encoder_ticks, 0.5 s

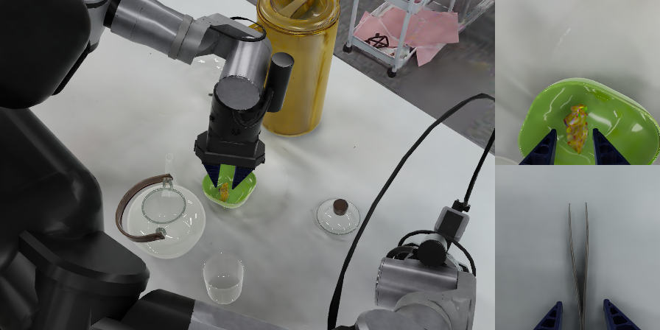R joints -57 -63 76 -71 -74 14 -75, 556 -315 11, 68 22 -70, 31 -95 -1, 34. L joints -90 25 -90 -59 97 76 -9, 397 52 33, -9 10 -99, 69 -71 -14, 31. Camera -49 -486 946, 43 46 -78, 73 -68 0
1403,1326,2912,1239,1210,2204,1194,34,1023,2334,1025,1373,3154,2913,1944,31

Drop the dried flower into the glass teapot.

1402,1327,2914,1239,1210,2204,1194,34,1037,2321,1019,1391,3148,2901,1953,30
